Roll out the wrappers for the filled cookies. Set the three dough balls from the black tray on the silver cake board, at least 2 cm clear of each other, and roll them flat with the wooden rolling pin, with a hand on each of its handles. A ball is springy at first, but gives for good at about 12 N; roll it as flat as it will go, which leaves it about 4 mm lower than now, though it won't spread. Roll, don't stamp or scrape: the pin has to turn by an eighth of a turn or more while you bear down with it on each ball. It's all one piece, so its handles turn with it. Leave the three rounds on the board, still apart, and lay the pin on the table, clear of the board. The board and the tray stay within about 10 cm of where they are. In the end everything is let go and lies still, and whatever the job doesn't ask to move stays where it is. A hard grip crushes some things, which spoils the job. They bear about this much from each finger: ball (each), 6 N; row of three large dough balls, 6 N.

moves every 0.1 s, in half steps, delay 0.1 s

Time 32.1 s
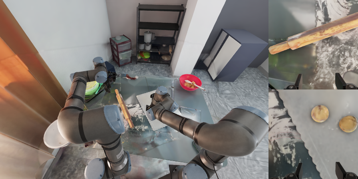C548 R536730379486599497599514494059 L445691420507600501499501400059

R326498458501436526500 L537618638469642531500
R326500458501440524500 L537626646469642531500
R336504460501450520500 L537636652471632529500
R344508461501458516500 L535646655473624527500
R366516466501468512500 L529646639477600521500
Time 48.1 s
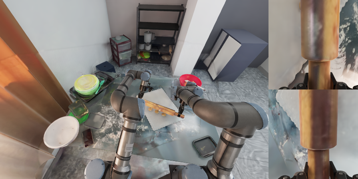C548 R602736376474581447536559572037 L514736421474581447464441428037

R500500500 L500500500
hold
hold
hold
hold
L500504498
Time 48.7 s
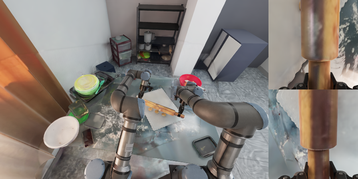C548 R603736376474581447536559572037 L514736421474581447464441428037

L500504498
L498504498
L498504498
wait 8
R492496500 L494494504
R484492501 L486492505
R456492502502504500490 L461490514502504498490
R428490503502506500490 L439488523504506498490
R382490496506516498490 L410488544508516496490
R343492487510526496490 L389490563510524494490
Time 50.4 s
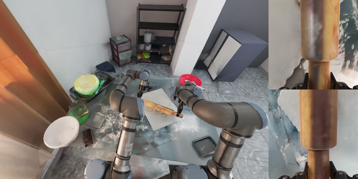C548 R598735377473581448537559572037 L510736422473581448463441428037

R305494473514538491490 L378492586514538491490
R278496462517548487490 L375494602517548487490
R258498455519558485490 L383496612519558485490
R243498450521564483490 L391496615521564481490
R233498453521568481490 L399496615521566479490
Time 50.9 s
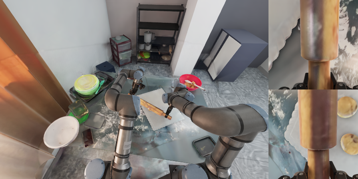C548 R569735373469586460555551567037 L492735435468586460446449433037

R226496455521568481490 L407496611519568477490
R224498465519566481490 L409500600517564477490
R226500473517562481490 L408502590515562477490
R249506486513552485490 L405510575511552481490
R271512495511542487490 L405516563509542486490
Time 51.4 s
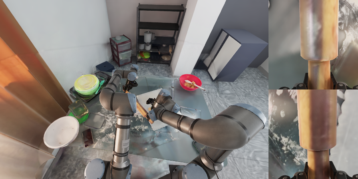C548 R529736368469593479580537548037 L476735452469593480421463451037

R314524501508530492490 L410528546506530490490
R348534507506520494490 L416536534504520492490
R394542507504512498490 L437542521502512494490
R432546507502506498490 L459548512500506496490
R460542504 L476546505
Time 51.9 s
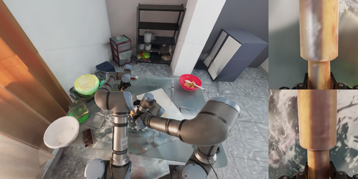C548 R502740367471595488588531537037 L463739459471595488413469463037

R480536503 L490540502
R490524502 L498528500
R494514502 L502518498
R498506502 L502512498
L504508498
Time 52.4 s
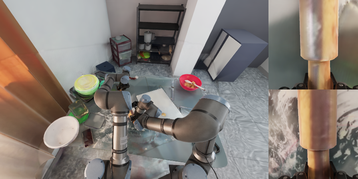C548 R498745368472595488588531536037 L460744460472595488412469464037

L504506498
L504504498
L504504498
L504504498
R498500502502500500527 L504502498500500500527
R498498502502500500527 L504502498500500500527
R500492502502500502527 L506496498500500500527
